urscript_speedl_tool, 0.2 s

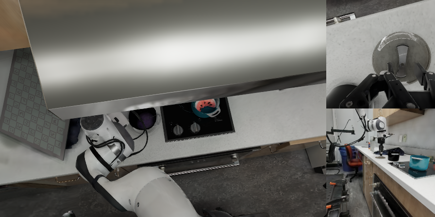R -206 1048 204, 0 100 0, -100 0 7, 42. Camera 1084, 0 95 31, 100 1 0

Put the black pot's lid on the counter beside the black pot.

speedl(in_tool([0.001, 0.000, -0.183, 0.00, 0.00, 0.00]), a=5)
rq_move(16)
